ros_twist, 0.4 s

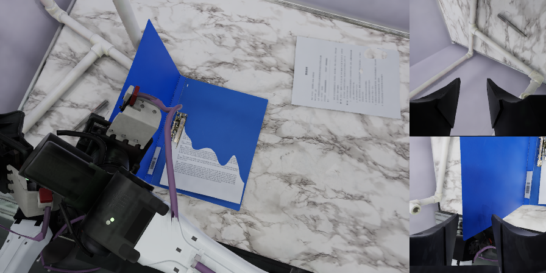R 173 196 224, 55 41 -73, -1 -87 -49, 53. L 161 323 280, 69 -14 -71, -70 13 -71, 41. Camera 129 -11 748, 23 7 -97, 29 -96 0

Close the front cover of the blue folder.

right_twist: {linear: {x: 0.007, y: -0.063, z: -0.017}, angular: {x: -0.16, y: 0.00, z: -0.01}}
right_gripper: {position: 0.039}
left_twist: {linear: {x: 0.000, y: 0.000, z: 0.000}, angular: {x: 0.00, y: 0.00, z: 0.00}}
left_gripper: {position: 0.040}
